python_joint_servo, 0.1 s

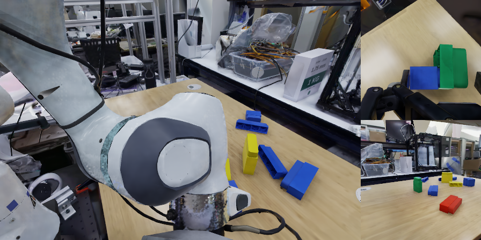R joints -42 6 -2 -147 -63 141 -36, 248 -369 71, -34 -47 -81, -73 68 -9, 87. Camera 214 -398 474, 44 71 -55, 83 -55 -4
arm.servo_j([-0.733, 0.112, -0.034, -2.573, -1.094, 2.469, -0.620])
arm.gripper.move(0.087)

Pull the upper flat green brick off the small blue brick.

arm.servo_j([-0.739, 0.138, -0.032, -2.553, -1.095, 2.471, -0.619])
